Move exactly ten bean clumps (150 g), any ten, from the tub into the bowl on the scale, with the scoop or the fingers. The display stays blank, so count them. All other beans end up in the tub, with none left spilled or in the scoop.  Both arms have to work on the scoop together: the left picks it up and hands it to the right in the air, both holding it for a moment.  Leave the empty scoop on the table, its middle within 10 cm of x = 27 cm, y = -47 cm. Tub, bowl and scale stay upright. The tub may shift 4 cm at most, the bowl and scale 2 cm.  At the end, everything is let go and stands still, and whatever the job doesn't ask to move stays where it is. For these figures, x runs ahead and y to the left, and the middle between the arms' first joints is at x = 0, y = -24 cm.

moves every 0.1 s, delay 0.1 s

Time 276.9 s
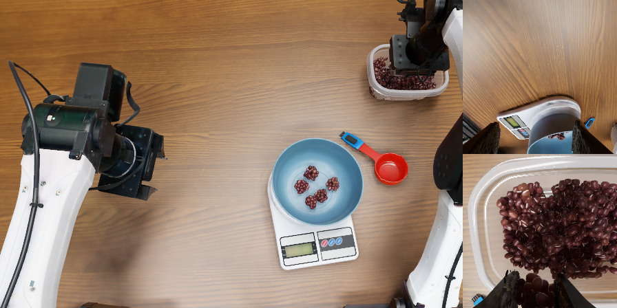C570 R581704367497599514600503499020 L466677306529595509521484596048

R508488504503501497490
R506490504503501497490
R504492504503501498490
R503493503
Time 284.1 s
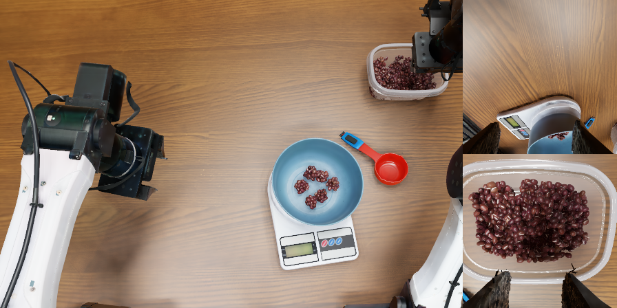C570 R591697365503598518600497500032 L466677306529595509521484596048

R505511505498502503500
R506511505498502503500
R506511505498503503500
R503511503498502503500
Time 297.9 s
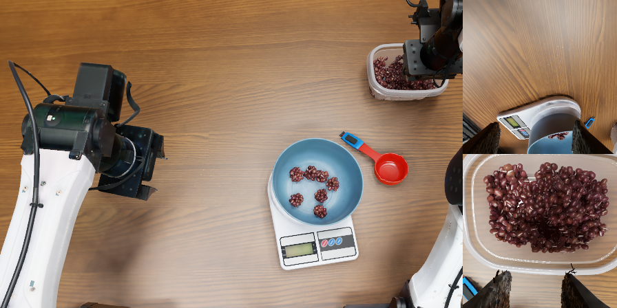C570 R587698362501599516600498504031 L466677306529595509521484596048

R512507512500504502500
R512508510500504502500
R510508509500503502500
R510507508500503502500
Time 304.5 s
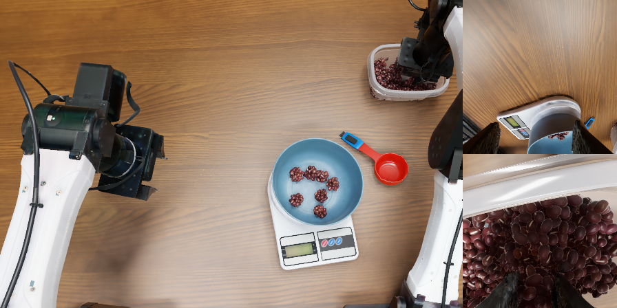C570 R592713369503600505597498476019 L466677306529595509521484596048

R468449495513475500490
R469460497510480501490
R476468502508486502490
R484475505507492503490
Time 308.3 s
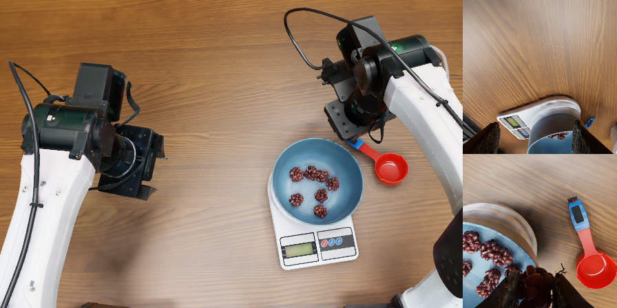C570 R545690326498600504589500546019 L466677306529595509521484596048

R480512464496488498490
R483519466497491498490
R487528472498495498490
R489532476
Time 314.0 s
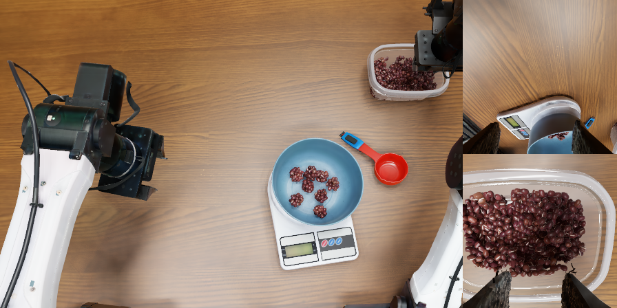C570 R593700367501599516600499498032 L466677306529595509521484596048

hold
hold
hold
R498503503499493499500
R494507507499485498500
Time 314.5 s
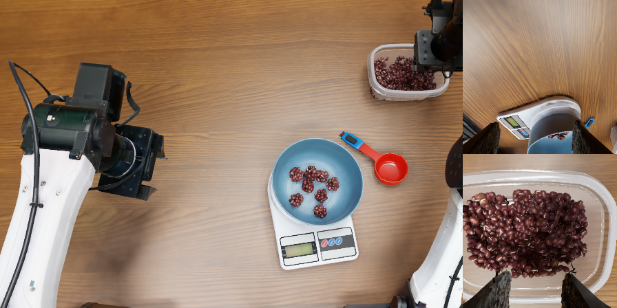C570 R592700368501599516600500498032 L466677306529595509521484596048

R491511509498478497500
R488513509497474497500
R486513509496472497500
R484512510497470496500
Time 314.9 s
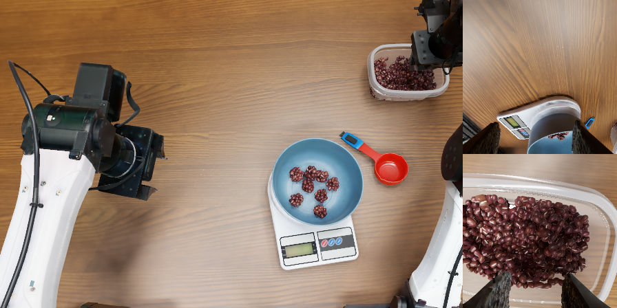C570 R592704370500599513599498516032 L466677306529595509521484596048

R483512511498470496500
R484512510497470496500
R485512510497470496500
R487513510497470496500
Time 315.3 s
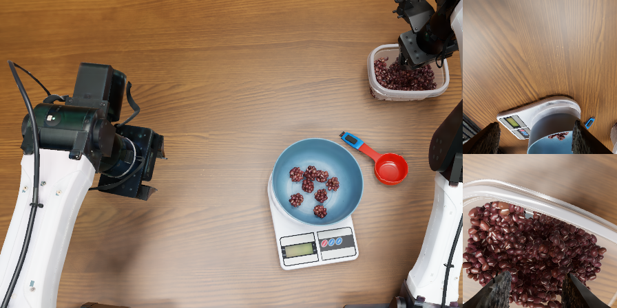C570 R588707374499599511591497541032 L466677306529595509521484596048

R487513510497470495500
R487513510498470495500
R490516506497477496500
R493518501496485497500
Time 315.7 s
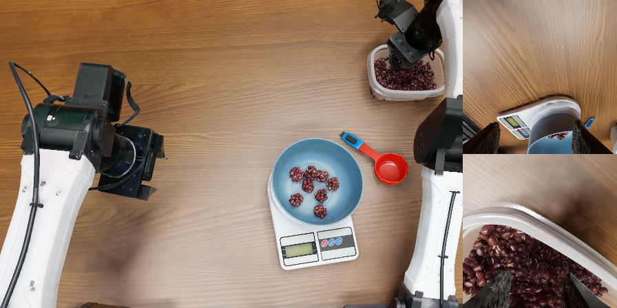C570 R584711377498600508578497563032 L466677306529595509521484596048

R497519498496491497500
R498517497496494498500
R497516494496495498500
R497518494495496498500
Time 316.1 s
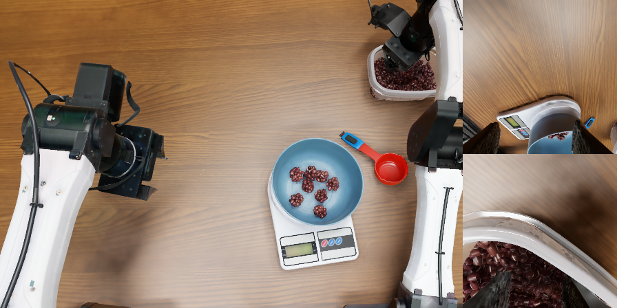C570 R584715377498600505575498566032 L466677306529595509521484596048

R497517493495496498500
R497513494496496498500
R497516493496496498500
R497518492495496498500
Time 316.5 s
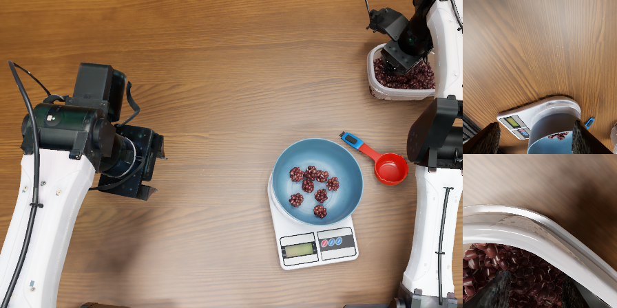C570 R584717375498600503575500566032 L466677306529595509521484596048

R497516493496496498500
R496516494496496498500
R496515494496496499500
R496515494496496499500
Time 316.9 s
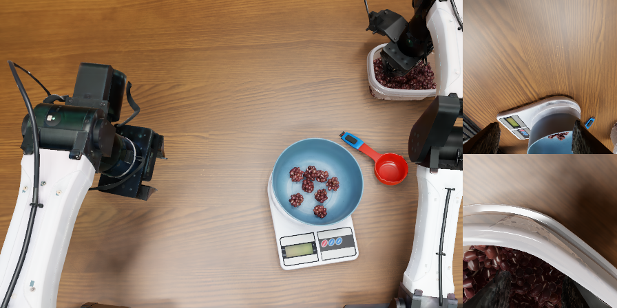C570 R584717375498600503575499566032 L466677306529595509521484596048

R496515494496496498500
R497515494496496498500
R497515494496496498500
R497515494496496498500
R497515494496496498500
R496515494496496499500
R496515494496496499500
R497515494496496498500
R497515494496496498500
R497515494496496498500
R497515494496496498494
R497515494496496498494
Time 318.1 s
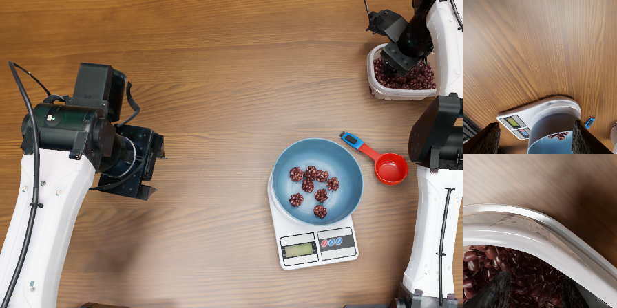C570 R584717375498600503575500566029 L466677306529595509521484596048

R497515494496496498491
R497514494496496498494
R498513494496497498487
R500512494496497498489
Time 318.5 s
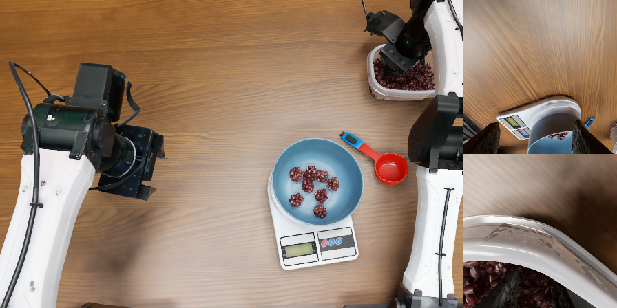C570 R583718375498600503574500567016 L466677306529595509521484596048

R500512494496497498495
R501510495497498499500
R502493501501499499500
R502479506504500499500
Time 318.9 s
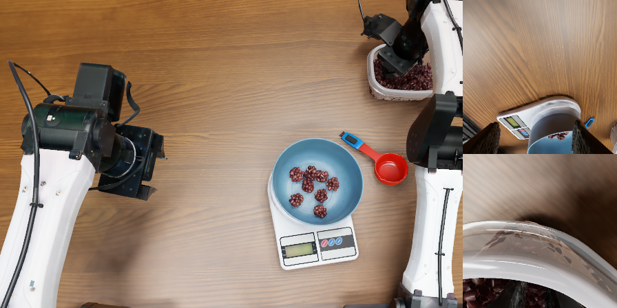C570 R582720375498600501573500569011 L466677306529595509521484596048

R502466507507500498500
R501454511512500498500
R500454506511506500500
R499450502512513501500
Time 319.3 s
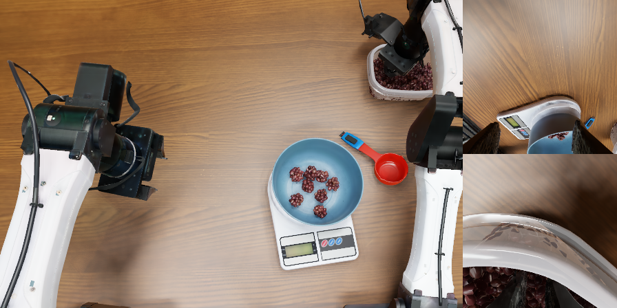C570 R583718374500600502572498569011 L466677306529595509521484596048

R499452501511520502500
R498457498509525503500
R499463497509528504500
R499465496509529504500
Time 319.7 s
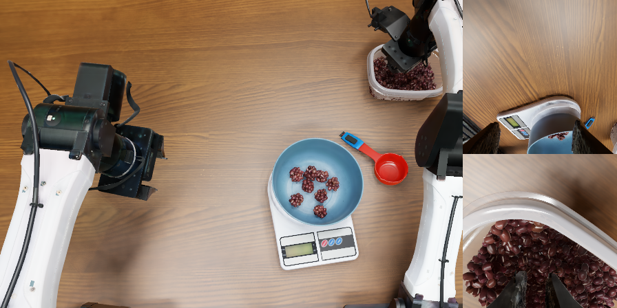C570 R583712373501600507584496554011 L466677306529595509521484596048

R499463494508529505500
R500461495509530505500
R500462496510530505500
R501463495509530505500
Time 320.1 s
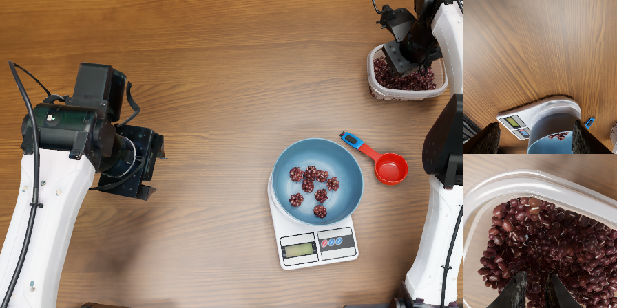C570 R583710370501600509595496531011 L466677306529595509521484596048

R501464495509530505500
R501464495509531505500
R501467498509523504500
R501468502508516503500
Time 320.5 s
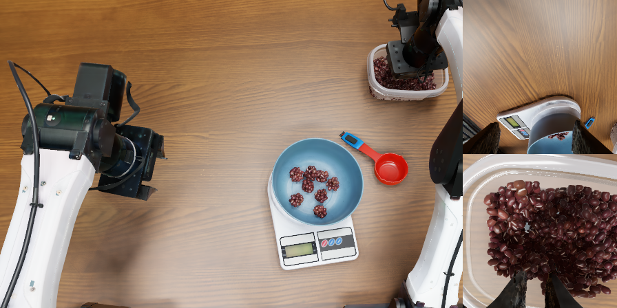C570 R583708366502599510600498506011 L466677306529595509521484596048

R501471505508509503500
R501472505507506502500
R501472505507505502500
R501472505507504502500
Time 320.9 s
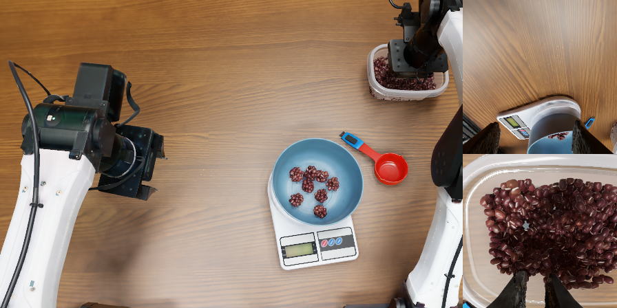C570 R583707366502599511600498501011 L466677306529595509521484596048

R500475504506503502500
R499481504505502501500
R499490503
R499496502
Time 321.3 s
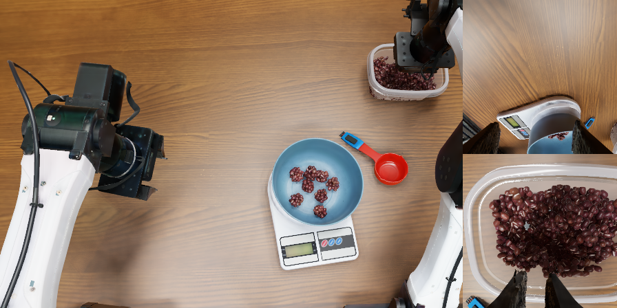C570 R583701367501599516600499498011 L466677306529595509521484596048

R499498502
R499499502
R500499502
hold
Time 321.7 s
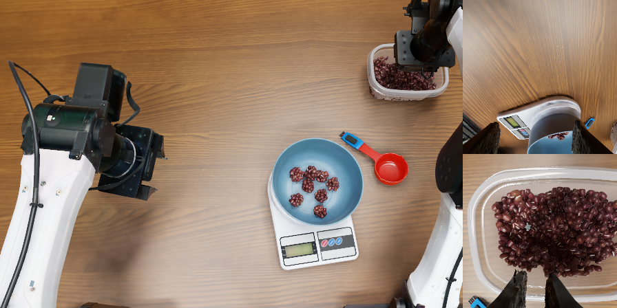C570 R583700367501599517600500497011 L466677306529595509521484596048

hold
hold
hold
R507501499499500500510
R514501499499501500510
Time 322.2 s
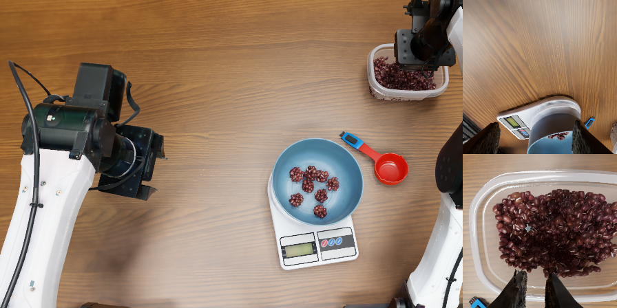C570 R583700367501599517600500497015 L466677306529595509521484596048

R518501500500501500506
R515504500
R511506500499499500512
R508506500499499500511
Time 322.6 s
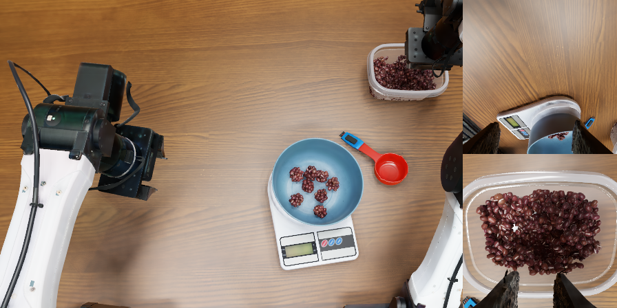C570 R588698368501598518600500494027 L466677306529595509521484596048

R509506500498499500505
R511507499
R511508500
R511513499497499501500
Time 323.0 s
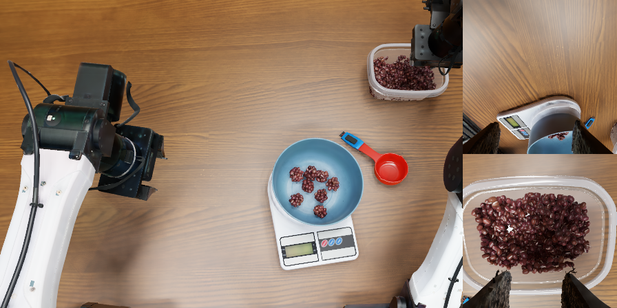C570 R591696368502598519600499494032 L466677306529595509521484596048

R508514499497499501500
R505515499497499501500
R502517499496499501500
R501517499496498501500
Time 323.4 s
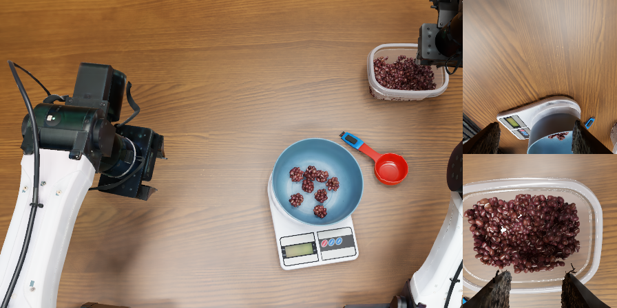C570 R593695368502598520600500493032 L466677306529595509521484596048

R501516499497498501500
R501517499496498500500
R501515499497499500500
R501511499
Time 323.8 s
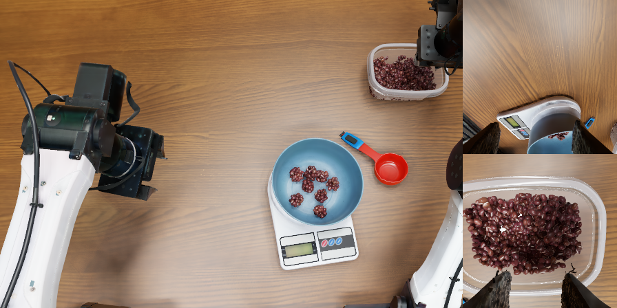C570 R593698368501598517600500494032 L466677306529595509521484596048

R501504499
R501502499
R501502498
R500502498
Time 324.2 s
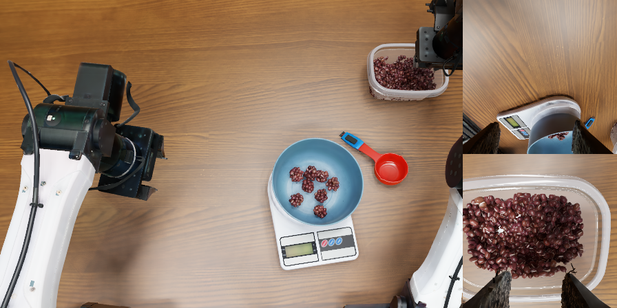C570 R593699368501598518600500494032 L466677306529595509521484596048

R500502498
R500501498
hold
hold
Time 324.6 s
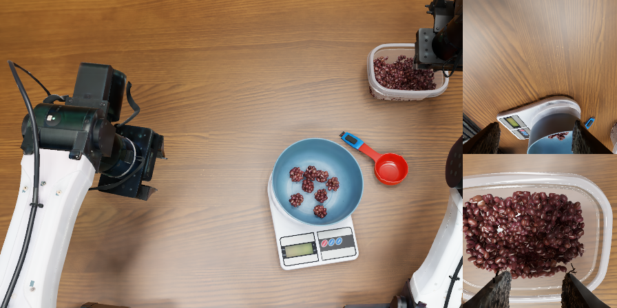C570 R593700368501599517600500494032 L466677306529595509521484596048

hold
hold
R503510509497500500500
R506522517495499500500
R509532524493499500500
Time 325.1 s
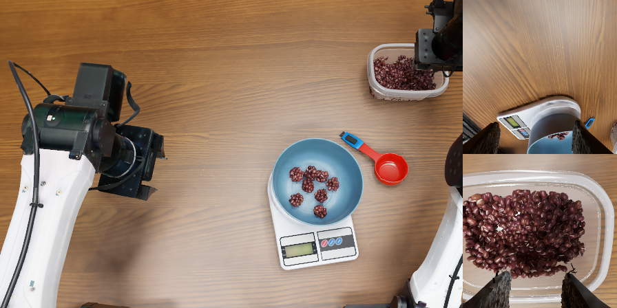C570 R593702370501599514600500494032 L466677306529595509521484596048

R509534522493498499500
R509522519496499499500
R506514512498499498500
R505511507500499498500
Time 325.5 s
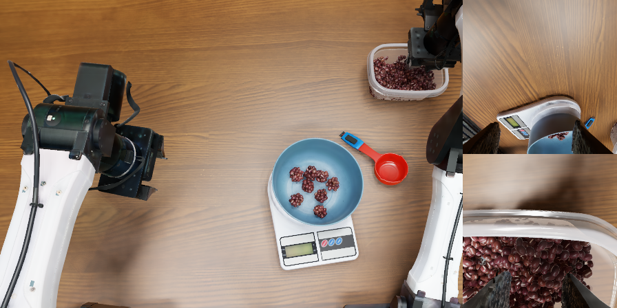C570 R595713375500600506600501495032 L466677306529595509521484596048

R503511501499499499500
R502514498497499500500
R501516495496500500500
R501517495496500500500
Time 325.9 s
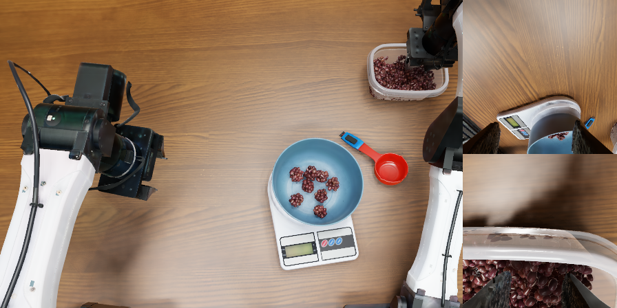C570 R595715375500600505600500496032 L466677306529595509521484596048

R501515495496500500500
R501512495496500500500
R501514495496500500500
R501515495496500500500
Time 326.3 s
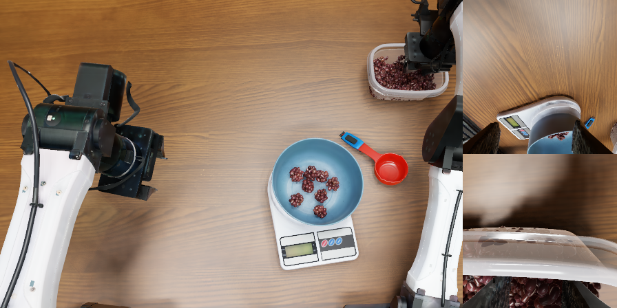C570 R595718374499600502600501496032 L466677306529595509521484596048

R501512495497500500500
R501511495497500500500
R501507496
R502503498
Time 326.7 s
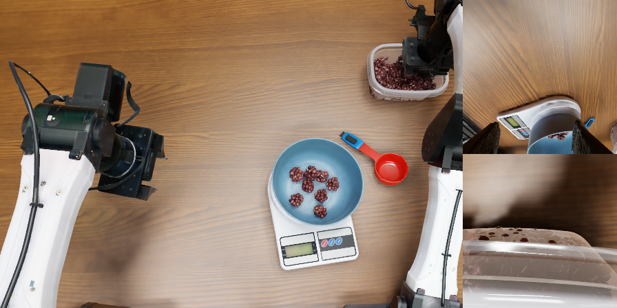C570 R595720373499600500600501496032 L466677306529595509521484596048

R502503498
R502503498
R502503498
R502503498
R502503498
R502503498
R502503498
R502503498
R502503498
R501502499
R501502499
R502502499
R501502499
R501502499
R501501499
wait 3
R501501500500500499488
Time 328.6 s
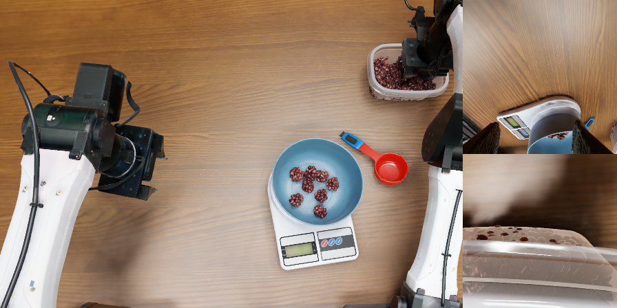C570 R595721373499600500600501496032 L466677306529595509521484596048

R501501500500500499488
R500500501500500500484
R499500500500500500489
R499500501500500500491
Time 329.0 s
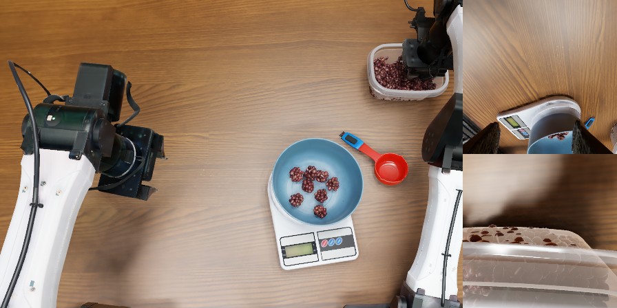C570 R595721373500600499600500496020 L466677306529595509521484596048

R499500501500500500491
R500485506504500500491
R501471511507500499490
R497458510510500499490
R491449510514500499490
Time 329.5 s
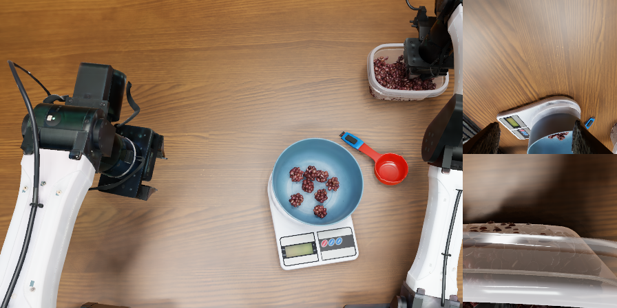C570 R596720372501600499600499496020 L466677306529595509521484596048

R480448503514499500490
R474442499514499501490
R470446497513499502490
R473459501510499502490
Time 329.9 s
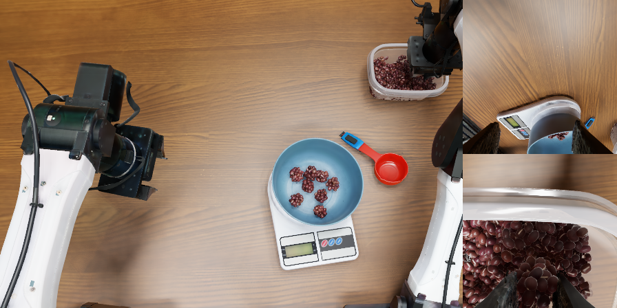C570 R594712370503600507600497495020 L466677306529595509521484596048

R474466500508499503490
R477470500508499503490
R478467500509499503490
R478463503510499503490
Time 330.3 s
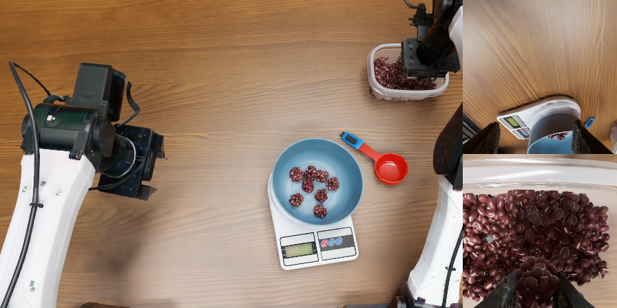C570 R591711368503600506600497495020 L466677306529595509521484596048

R478463504511499503490
R478465504510499503490
R478467502509499503490
R479467503509499503490
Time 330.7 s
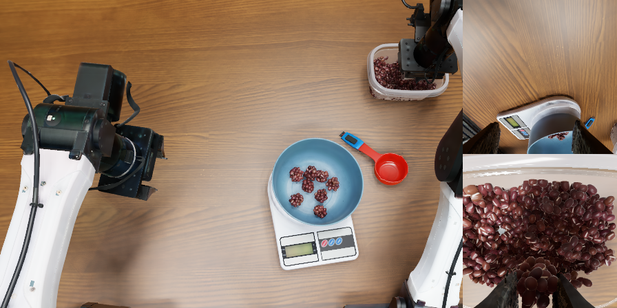C570 R588709366503600509600497495020 L466677306529595509521484596048

R481468504509499503490
R483469506509499503490
R485470506508499503490
R486471506508499503490
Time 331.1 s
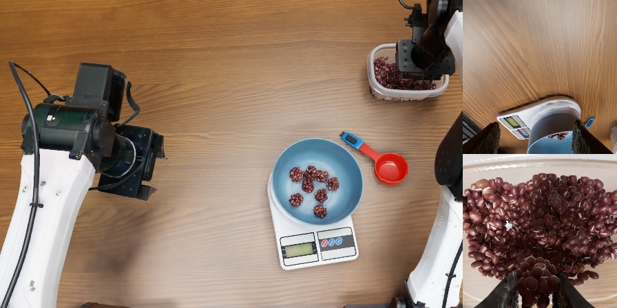C570 R587708366503599510600497495020 L466677306529595509521484596048

R486471507508498503490
R486471506508498503490
R487474506507498503490
R491482504505499503490
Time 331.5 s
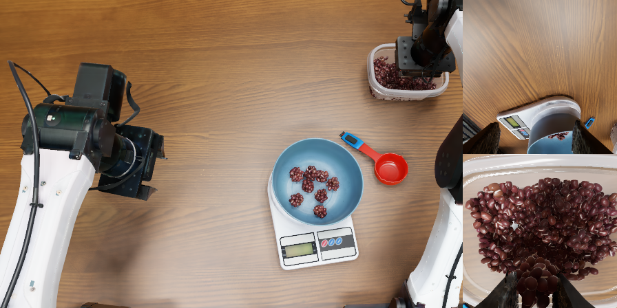C570 R585702367503599514600498496020 L466677306529595509521484596048

R495493503502500502490
R498500502
hold
hold
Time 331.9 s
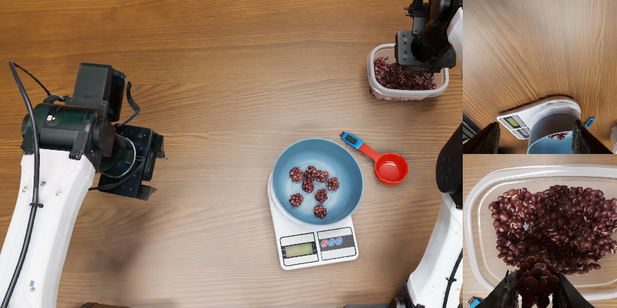C570 R584701367501599516600500496020 L466677306529595509521484596048

hold
hold
R491497490499496500490
R483495477498492499490
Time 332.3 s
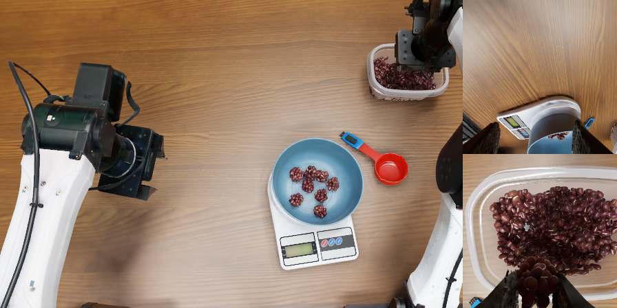C570 R583700367501599516600500496020 L466677306529595509521484596048

R475492466497489499490
R474487464498488499490
R475486465498487499490
R477489464498487499490
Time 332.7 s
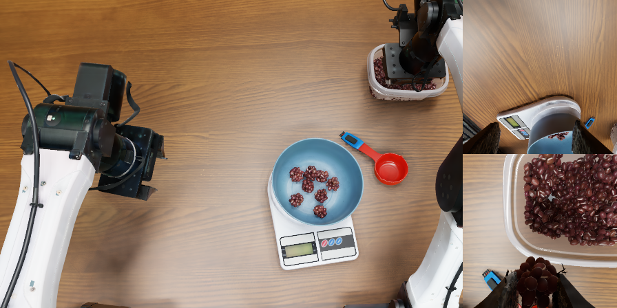C570 R574697357500599514600499506020 L466677306529595509521484596048

R477493462497486499490
R476493460496486498490
R476493461496486498490
R476494460495486498490
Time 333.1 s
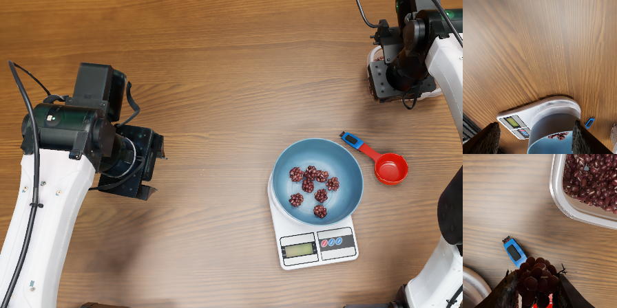C570 R565693346499599511598499519020 L466677306529595509521484596048

R478496460495487498490
R479497459495486498490
R479498459495486498490
R479499459495486498490
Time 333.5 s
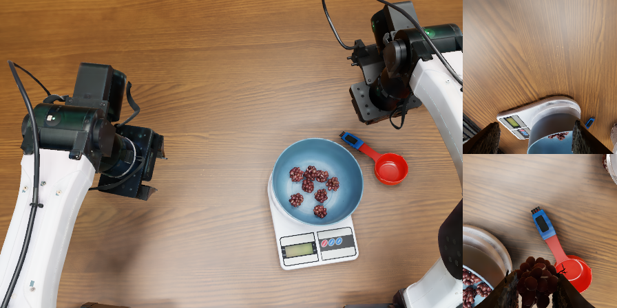C570 R556690334498600508595499532020 L466677306529595509521484596048

R479501459495486498490
R479503459495485497490
R479507459494485497490
R480511459494485497490
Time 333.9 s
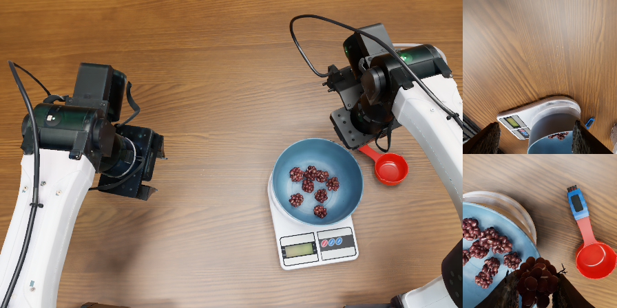C570 R547689322498600505589500546020 L466677306529595509521484596048

R483520462495489497490
R485527465497494498490
R487533469498498498490
R489535470498501498490
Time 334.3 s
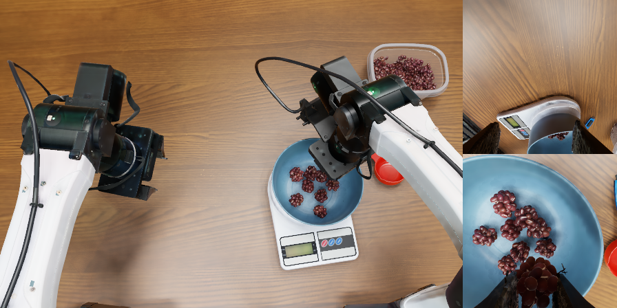C570 R539695312498600502583500556020 L466677306529595509521484596048

R490537471497502498490
R491537472498503498490
R497526479498503498490
R503515486498503498490
